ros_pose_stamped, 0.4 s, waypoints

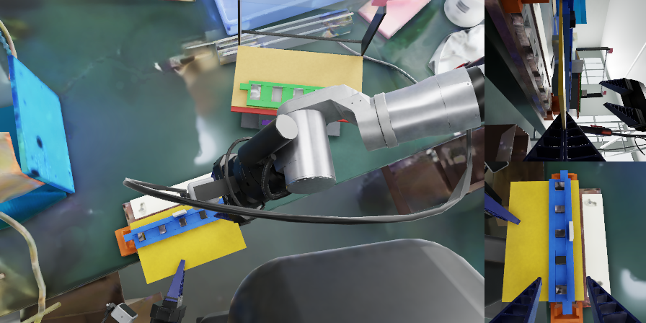R 271 73 140, -11 57 -82, 98 19 0, 48. L 169 158 55, 95 -32 0, 0 0 100, 3. Camera 152 36 919, 24 -4 -97, -15 -99 0
right_pose: {position: {x: 0.2715, y: 0.0729, z: 0.1398}, orientation: {x: -0.608, y: -0.734, z: -0.194, w: 0.233}}
right_gripper: {position: 0.0483}
left_pose: {position: {x: 0.1688, y: 0.1579, z: 0.0546}, orientation: {x: 0.576, y: 0.410, z: 0.411, w: 0.575}}
left_gripper: {position: 0.0026}

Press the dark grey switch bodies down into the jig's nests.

right_pose: {position: {x: 0.2725, y: 0.0720, z: 0.1185}, orientation: {x: -0.608, y: -0.734, z: -0.194, w: 0.233}}
right_gripper: {position: 0.0489}
left_pose: {position: {x: 0.1692, y: 0.1552, z: 0.0387}, orientation: {x: 0.577, y: 0.408, z: 0.409, w: 0.577}}
left_gripper: {position: 0.0000}
